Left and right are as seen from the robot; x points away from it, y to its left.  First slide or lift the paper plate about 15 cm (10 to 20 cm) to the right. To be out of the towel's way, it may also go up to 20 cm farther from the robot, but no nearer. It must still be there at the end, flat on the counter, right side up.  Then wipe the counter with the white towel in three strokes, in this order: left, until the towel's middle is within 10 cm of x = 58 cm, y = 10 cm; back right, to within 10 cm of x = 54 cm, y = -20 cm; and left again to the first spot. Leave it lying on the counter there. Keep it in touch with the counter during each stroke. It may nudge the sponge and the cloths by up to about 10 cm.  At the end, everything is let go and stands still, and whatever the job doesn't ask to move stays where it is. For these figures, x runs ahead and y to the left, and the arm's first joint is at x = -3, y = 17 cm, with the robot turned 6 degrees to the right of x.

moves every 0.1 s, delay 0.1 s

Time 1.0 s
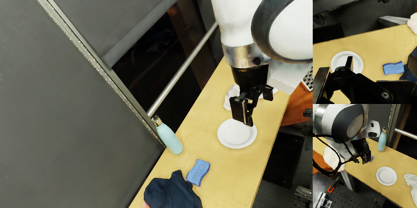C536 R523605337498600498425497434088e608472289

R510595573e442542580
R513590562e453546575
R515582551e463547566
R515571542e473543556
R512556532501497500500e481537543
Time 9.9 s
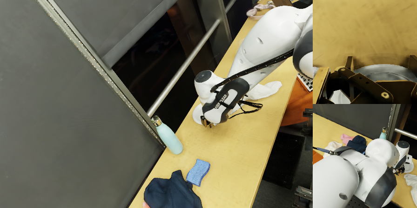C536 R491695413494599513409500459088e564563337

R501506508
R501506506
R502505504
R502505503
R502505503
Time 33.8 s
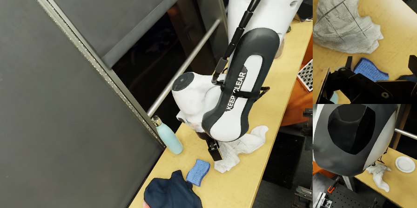C536 R486656350500600499501499400088e566510323

hold
hold
hold
hold
hold
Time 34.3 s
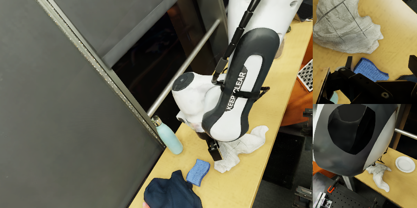C536 R486656350500600499501499400088e566510323

hold
hold
hold
hold
hold
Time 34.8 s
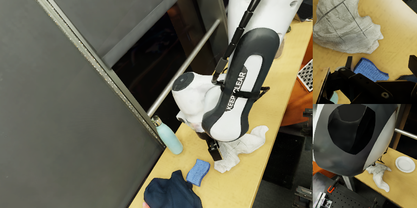C536 R486656350500600499501499400088e566510323

done
